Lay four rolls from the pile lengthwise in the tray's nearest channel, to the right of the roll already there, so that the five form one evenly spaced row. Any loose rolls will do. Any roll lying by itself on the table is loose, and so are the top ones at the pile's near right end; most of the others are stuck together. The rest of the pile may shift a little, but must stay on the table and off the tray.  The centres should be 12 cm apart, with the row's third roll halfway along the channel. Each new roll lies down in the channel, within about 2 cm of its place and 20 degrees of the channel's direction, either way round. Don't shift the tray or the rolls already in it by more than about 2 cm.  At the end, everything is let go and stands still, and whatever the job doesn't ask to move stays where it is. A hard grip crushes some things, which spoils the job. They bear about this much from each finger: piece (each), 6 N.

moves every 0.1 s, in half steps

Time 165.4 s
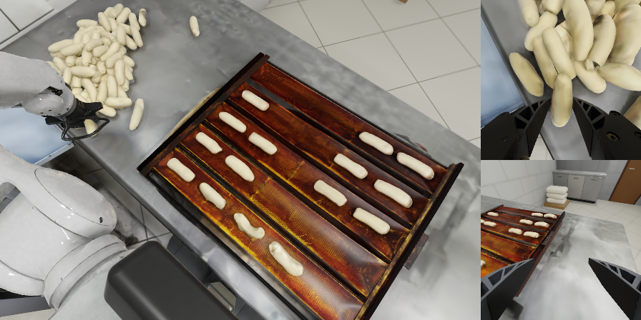C567 R600638214527559576594499467089e514605127 L383692362490597523593500538044e387561304

L501506504
L501506504
L500506503
L500502503503500500488
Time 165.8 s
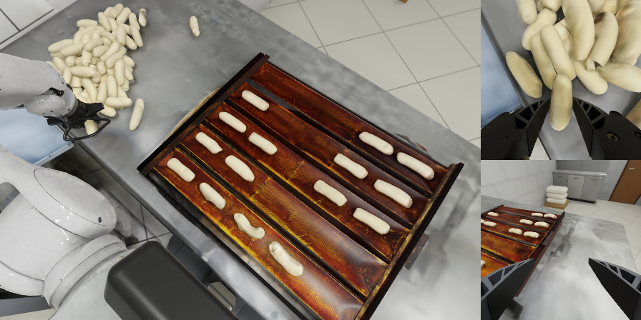C567 R600638214527559576594499467089e514605127 L382694363490597524593500538042e386562304

L500500503501500502488
L501500502500502500492
hold
hold
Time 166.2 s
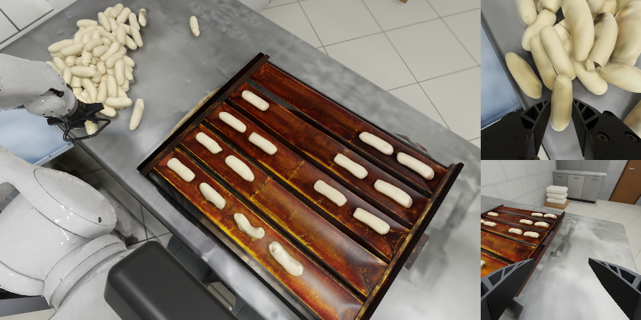C567 R600638214527559576594499467089e514605127 L383694363491597524593500537033e386562304

hold
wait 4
L500500500500500500505
L500500500500500500505
hold
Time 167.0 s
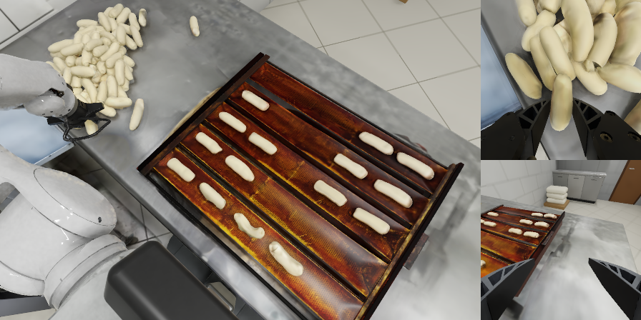C567 R600638214527559576594499467089e514605127 L383694363490597524593500537036e386562304

hold
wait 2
L500500500500500500494
L500500500500500500494
hold
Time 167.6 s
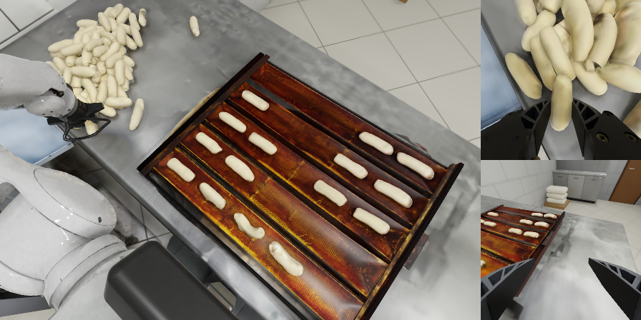C567 R600638214527559576594499467089e514605127 L383694363490597524593500537032e386562304

hold
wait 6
L500500500500500500505
L500500500500500500505
hold
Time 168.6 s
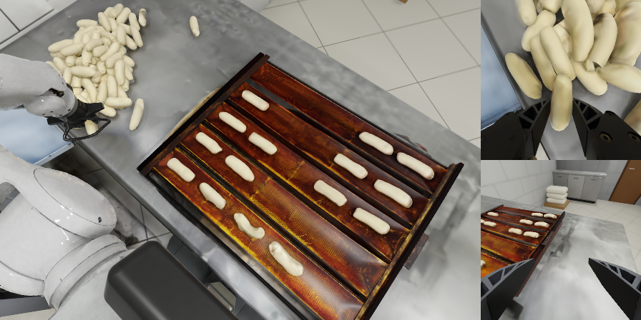C567 R600638214527559576594499467089e514605127 L383694363490597524593500537036e386562304

hold
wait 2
L500500500500500500494
L500500500500500500494
hold
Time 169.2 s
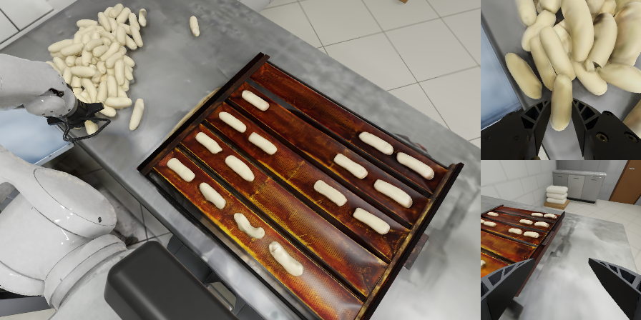C567 R600638214527559576594499467089e514605127 L383694363490597524593500537032e386562304

hold
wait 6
L500500500500500500504
hold
hold
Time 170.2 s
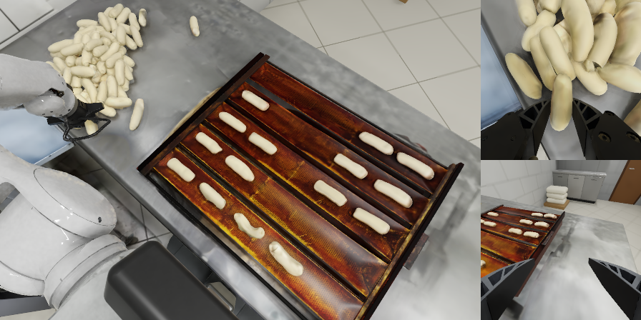C567 R600638214527559576594499467089e514605127 L383694363490597524593500537035e386562304

hold
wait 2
L500500500500500500494
L500500500500500500494
hold
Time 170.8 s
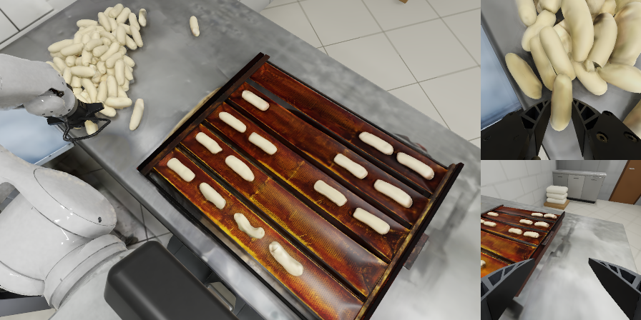C567 R600638214527559576594499467089e514605127 L383694363490597524593500537032e386562304

hold
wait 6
L500490497
L502480496
L510456493500502500500
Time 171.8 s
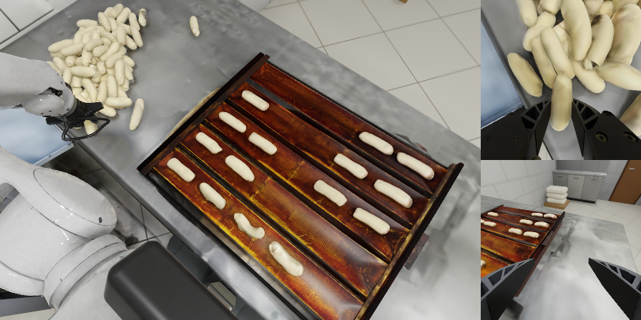C567 R600638214527559576594499467089e514605127 L383691362491597524593500537031e387560303

L520438490500506500500
L547428489503520500500
L568428486503530500500
L585430483502534499500
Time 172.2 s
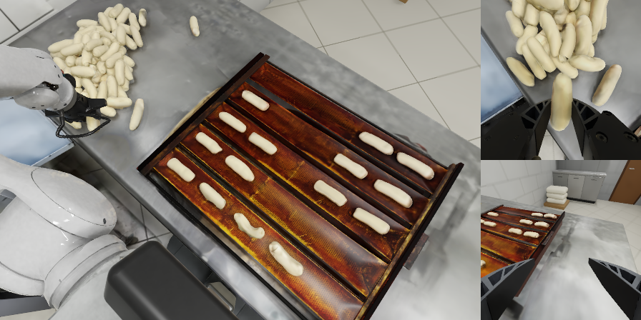C567 R600638214527559576594499467089e514605127 L394679358495597525598500522031e390550296

L589430485502536499500
L592430483503538500500
L591430481503538500500
L591432481502538499500
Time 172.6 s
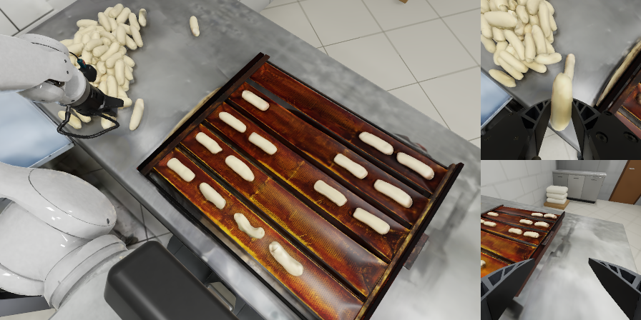C567 R600638214527559576594499467089e514605127 L412665354502597525600499495031e394541288

L591430484503538500500
L592430483503540500500
L592432483503540500500
L591432484503538500500
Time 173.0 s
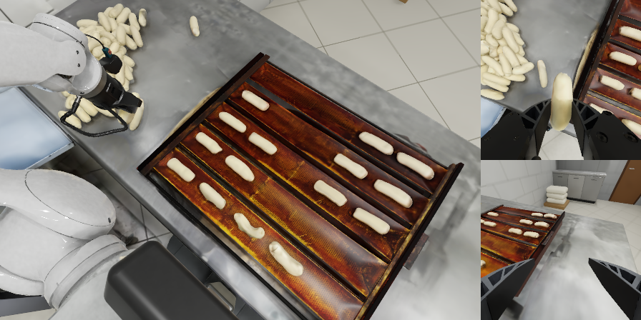C567 R600638214527559576594499467089e514605127 L431652349509597524595499468031e396536281

L591432481502538499500
L591432481502538499500
L592432483503538500500
L590434482504538499500
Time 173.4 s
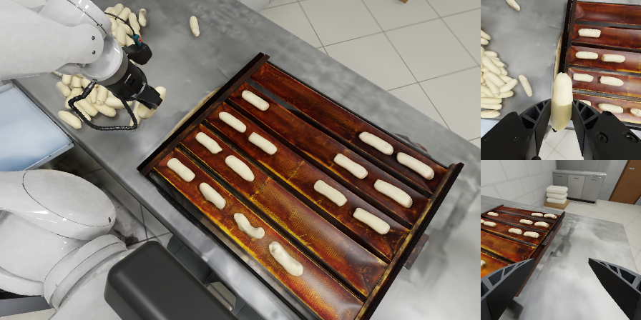C567 R600638214527559576594499467089e514605127 L450639345515597520582499443031e398534278

L587438482502536499500
L563454490502526499500e528482497
L542472493502518499500e534478495
L513488498502508503500
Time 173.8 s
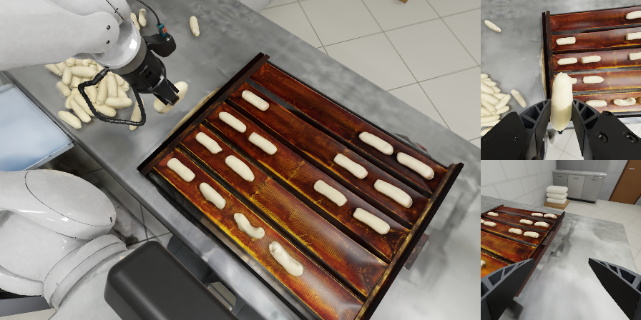C567 R600638214527559576594499467089e514605127 L461631342520596518571499430031e401532277

L503496500
hold
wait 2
L501498502e507496500
L506496508504504505500e516492505
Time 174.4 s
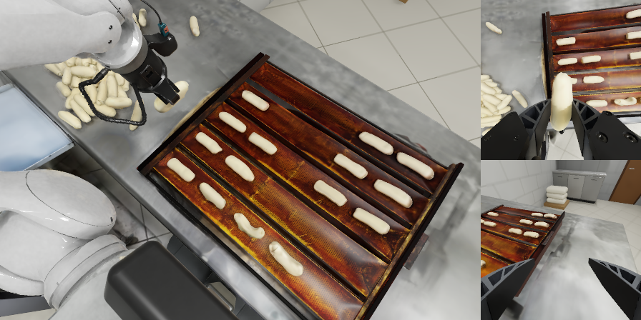C567 R600638214527559576594499467089e514605127 L461631343519596519571500429031e403531277

L512492516508508511500e530486510
L520490523513514518500e544480515
L532490526514520522500e559476521
L548494527515526524500e573476527
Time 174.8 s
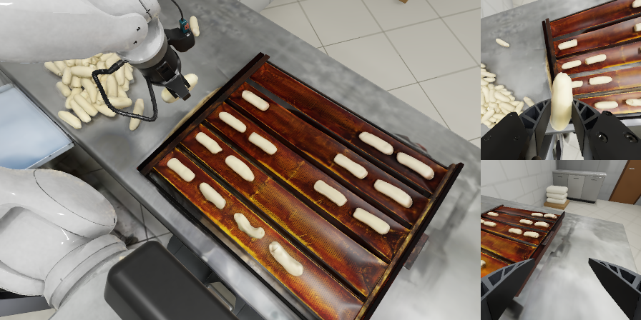C567 R600638214527559576594499467089e514605127 L467628347510596527562515423031e412527280

L566500520517532525500e586476530
L584510512516538528500e597482535
L606522497513546528500e607488539
L625538476509550526500e614498541
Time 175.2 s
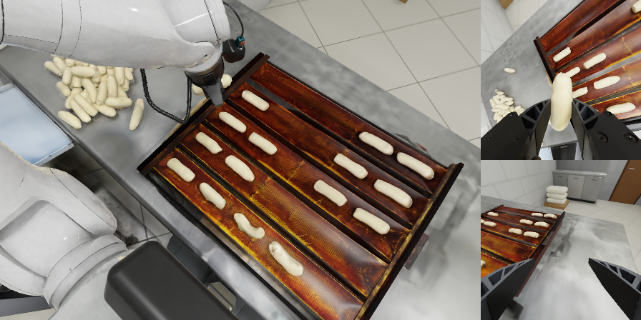C567 R600638214527559576594499467089e514605127 L486630349502593536533533412031e431524287

L639556448504554522500e620510542
L650574419502558519500e623522543
L650588386496560515500e623534540
L644598353488560511500e619544538
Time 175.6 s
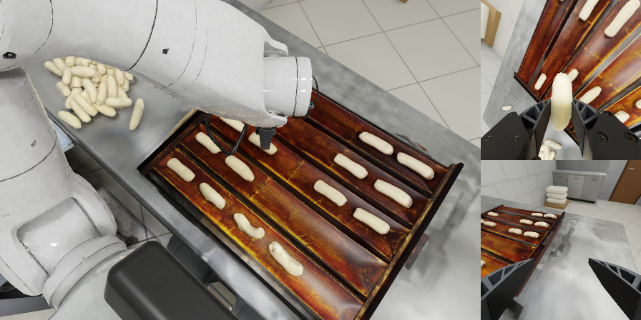C567 R600638214527559576594499467089e514605127 L516644331507593535492536407031e455528294

L633602324480560507500e614554534
L616598299475556504500e606562527
L596586282470552500500e597566522
L576568276468548497500e588568516
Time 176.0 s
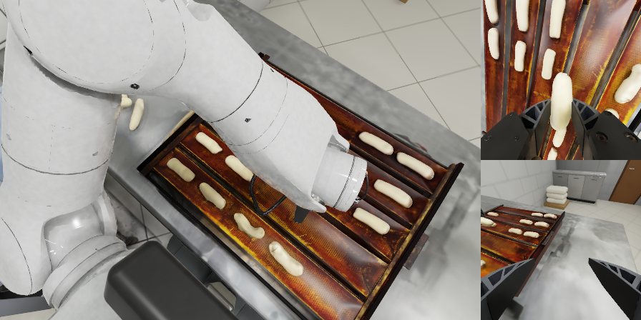C567 R600638214527559576594499467089e514605127 L539661292517598514457520412031e475540299

L554550280468540497500e576568510
L538532295469534496500e565564506
L525516318471528495500e552558503
L515504351475522497500e541548501
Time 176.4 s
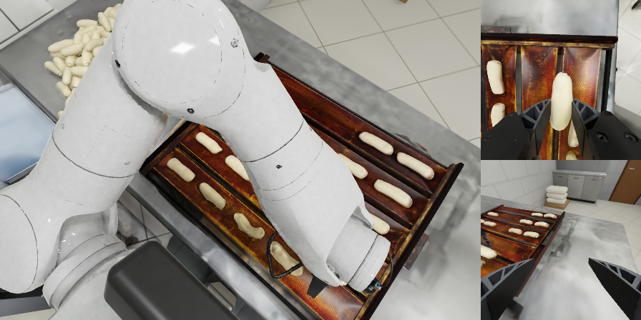C567 R600638214527559576594499467089e514605127 L547666253521597490438505422031e486551301

L508498391480514497500e529536498
L503498435489508498500e517522500
L501500474494504499500e507510500
L500500493
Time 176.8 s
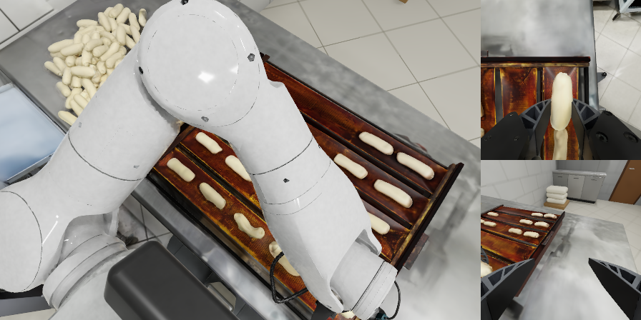C567 R600638214527559576594499467089e514605127 L548665242521596482434500425031e490555301

hold
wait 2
L500504500
L500508500
L498518501
